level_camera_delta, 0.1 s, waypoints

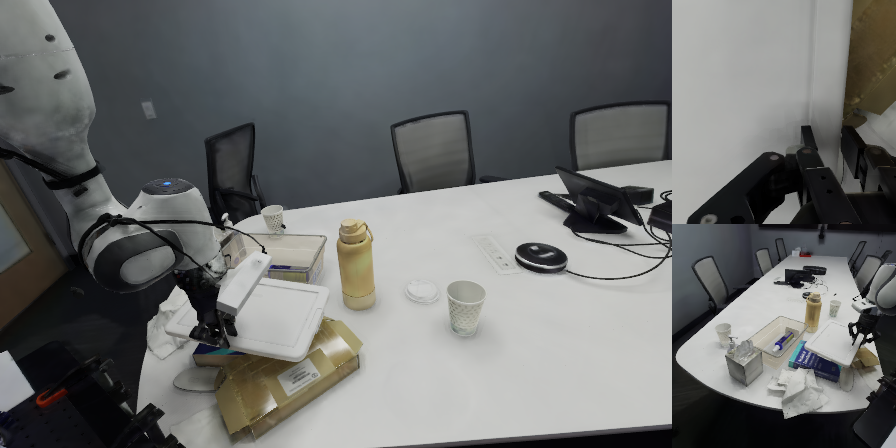R -278 486 486, -2 100 9, -27 8 -96, 26. Camera 628, -5 46 89, 99 11 0

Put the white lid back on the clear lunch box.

R489486530500502501474
